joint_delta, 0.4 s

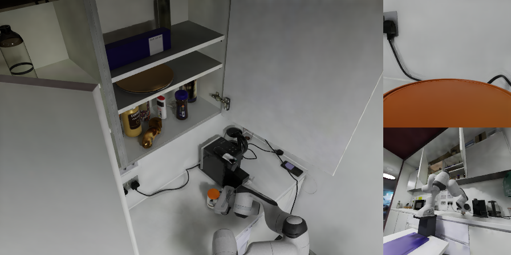R joints 50 -81 -117 -134 25 155 -88, 396 -329 84, 90 39 -17, 40 -92 0, 72. Camera -359 496 1584, 58 -49 -64, -65 -76 0

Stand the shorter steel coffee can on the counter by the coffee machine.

R501503495500504502494506
